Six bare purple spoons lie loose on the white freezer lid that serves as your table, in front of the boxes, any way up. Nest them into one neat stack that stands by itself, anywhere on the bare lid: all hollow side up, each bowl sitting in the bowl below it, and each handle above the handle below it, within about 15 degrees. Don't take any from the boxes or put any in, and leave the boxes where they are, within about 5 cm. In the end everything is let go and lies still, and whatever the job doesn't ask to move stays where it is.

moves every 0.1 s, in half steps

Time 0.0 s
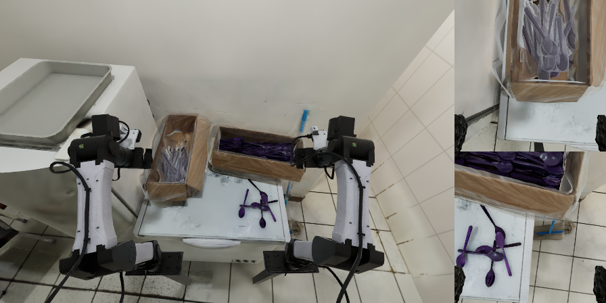C552 R577641354500587549600498504094 L421642349497587550600502502094

R490516500500502500460 L510504500502500492460
R478532499500504500460 L520508501505498487460
R463550499500506500462 L535514500508498475460
R455550499506512499481 L549510500514498466469
R458544502511516498491 L555500501520498462479
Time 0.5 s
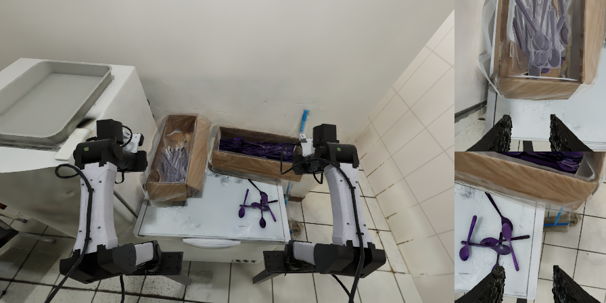C552 R570653352498590543600499506037 L424647348504588548600493504027

R462544505513520499500 L561496503520498460494
R465546510515522499500 L562496507519500457500
R466546512515522499500 L562496507517500457500
R466546512515522499500 L564496507515502456500
R463546516515524499500 L566494506513502454500
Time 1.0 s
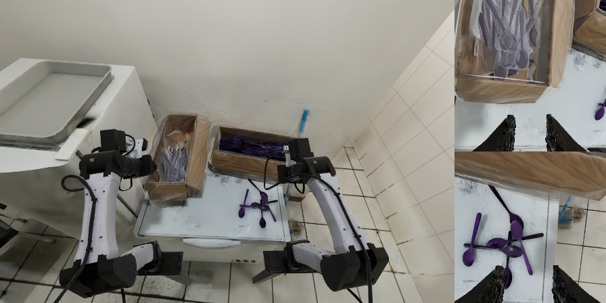C552 R560667351502590543600498501036 L433652348521583552596471506025

R464544514515524499500 L566494506513504456500
R464546514515524499500 L569494504513506456500
R465548516516524502500 L571494503511506453500
R465548516514524501500 L567490502511508455500
R465552516514522501500 L567490502509508455500
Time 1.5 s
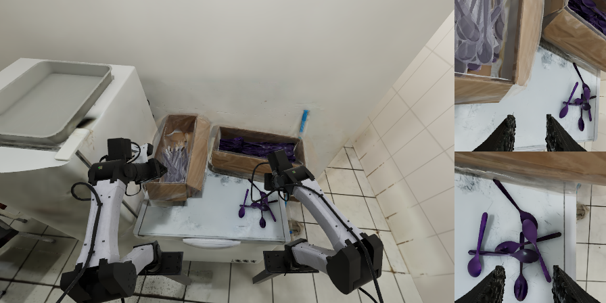C552 R551680350505590544600497494036 L442657348540575553586450507025

R461556517512522501500 L569490502507510454500
R463562518510522500500 L568490500505510456500
R463562518510522500500 L568488500505510456500
R462562520510524500500 L568488500503512455500
R463560518510522500500 L566488498503512455500
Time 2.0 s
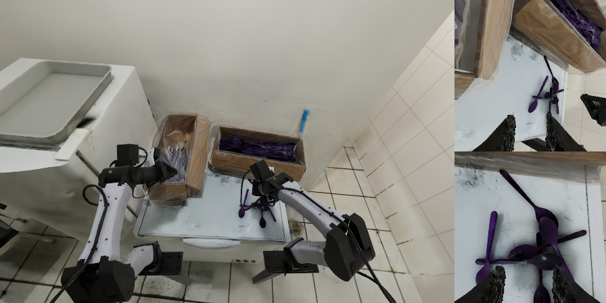C552 R542695350509590543599496488036 L452661348557566549572431507025

R461564517510522500500 L566488498501514455500
R463566518510522500500 L567488496499514454500
R463564518510520500500 L565486495500516457500
R467564519510520500500 L563486495498516458500
R471558518512520501500 L559486496497516462500
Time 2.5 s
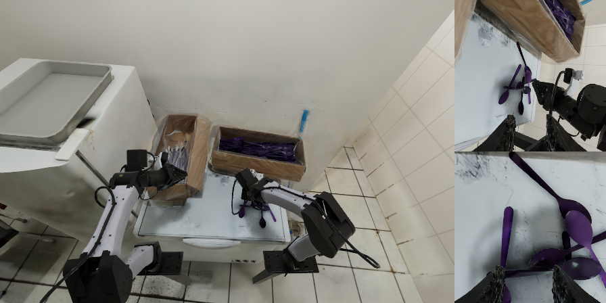C552 R534709352512590542598495481036 L462664348572554543556418508025

R477552517510518500500 L554486497496516466500
R482544516510516500500 L546488497495516468500
R490528514510514500500 L533488498498512475500
R495522511508512500500 L534488496497512477500
R500522510507510498500 L534488494497514477500
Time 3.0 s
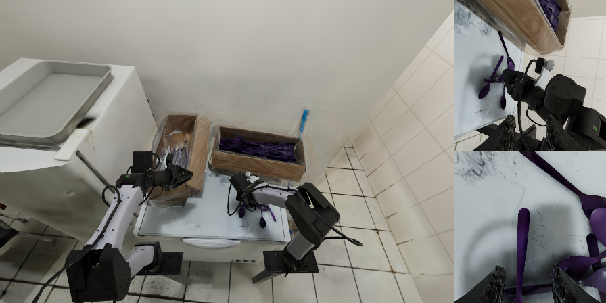C552 R530717354513589543597498475036 L468665348580546538546412510025

R502524509505510495500 L537492492495516478500
R502524507505508495500 L533492492495514480500
R502520507505508495500 L531492491496514481500
R502518507505508495500 L529490491496514481500
R505520505503508495500 L527492490496514481500
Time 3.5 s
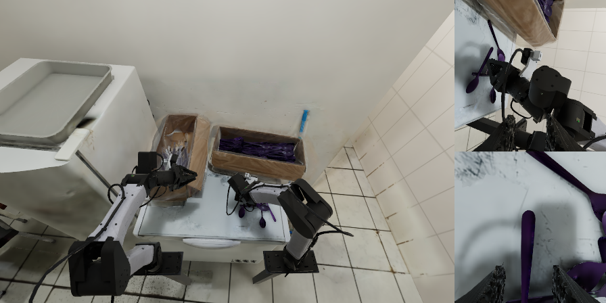C552 R529721355514589543596498473036 L472667349585541533540409512025

R505516503503506495500 L525492490496512483500
R505510503505506495500 L521490489499510485500
R505504503505506495500 L517486490501510488500
R506504501503506495500 L514486491500508490500
R508504500503504495500 L514486491500508490500
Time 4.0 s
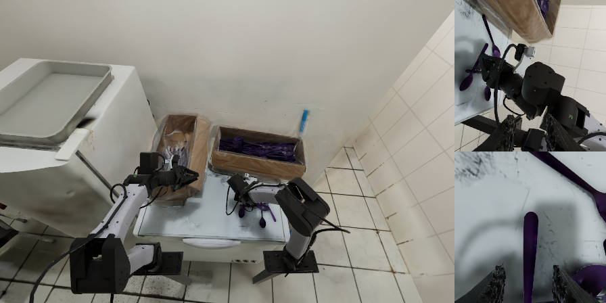C552 R528722355514589544596499472036 L473667348587539531537408513025

R508504500503504495500 L513488491502508492500
R506502499503504495500 L510490492502508492500
R507502498 L506494493501506496500
R505502497 L503498497
R505502497
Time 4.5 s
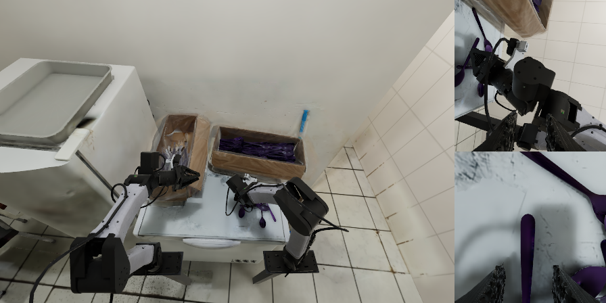C552 R529722356516588545596497471036 L475665347589535528533406512025

R505502497
R503502497
R503502497
hold
hold
R501506502500500502500
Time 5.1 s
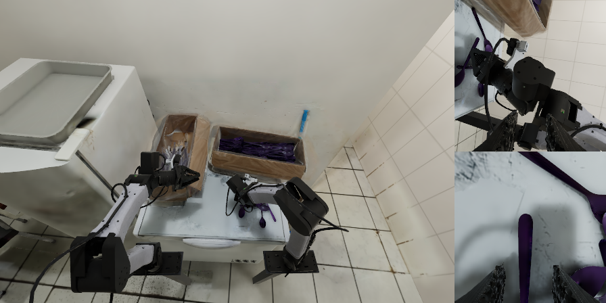C552 R529723356517588545595497470036 L475666347589535528534406511025

R500510508
R500510510
R497510514503500505500
R496510517503498505500
R496510517503498505500
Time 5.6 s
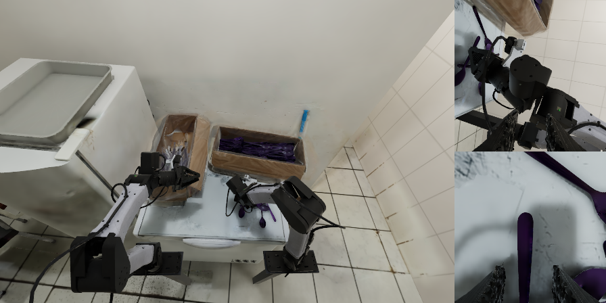C552 R529725356517588545595497470036 L475666347589536527534407511025

R498512518
R498510516
R499506514
R497504512
R498502510
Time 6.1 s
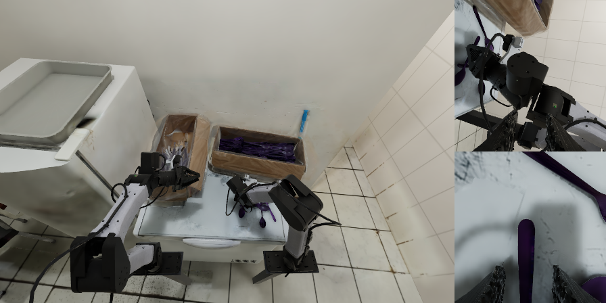C552 R529727357517587546595497469036 L475666347589536527534407511025

R498502508
R498500508
R498500508
R497502505
R495502503
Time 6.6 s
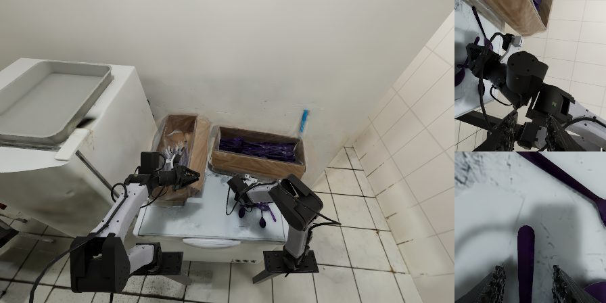C552 R530727358517587546595498470036 L475666347589536527534407511025

R496502501
hold
hold
hold
hold
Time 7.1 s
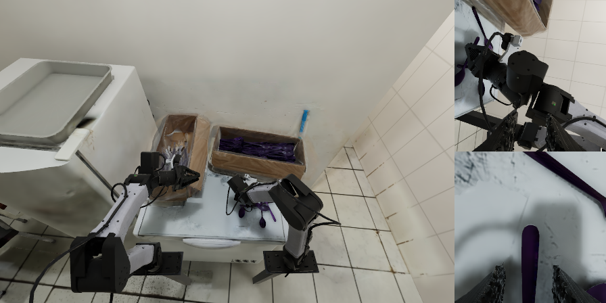C552 R529727358515588546596498471036 L475665347589536527534407511025

R500498500500502500464
R500498500500502500464
R500498500500502500486
R500498500500502500492
R500500500500502500492
R500498500500500500492
R500484500
R500470500
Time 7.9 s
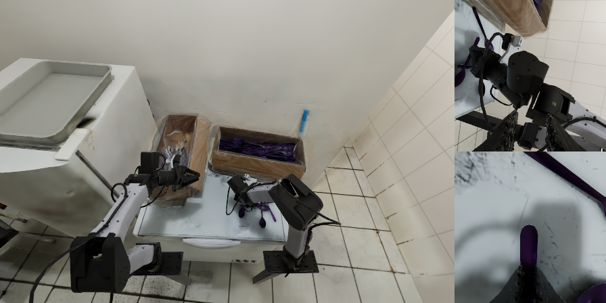C552 R529727358515588545596498471009 L475666347589536528534407511025

R500456500
R497438503
R498420508505498505492 L519510498495502495500
R502414509506494508492 L535520498492506492500
R514424503504484509492 L560534498487510487500
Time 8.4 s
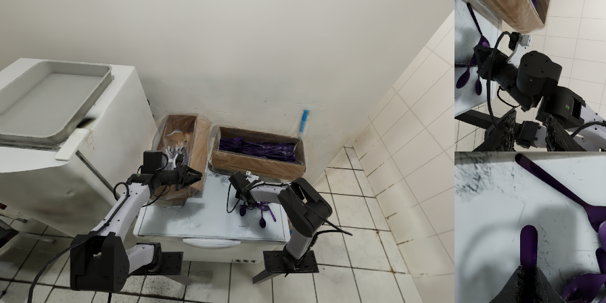C552 R530719358514588546596500471009 L478666347591534525533406511025

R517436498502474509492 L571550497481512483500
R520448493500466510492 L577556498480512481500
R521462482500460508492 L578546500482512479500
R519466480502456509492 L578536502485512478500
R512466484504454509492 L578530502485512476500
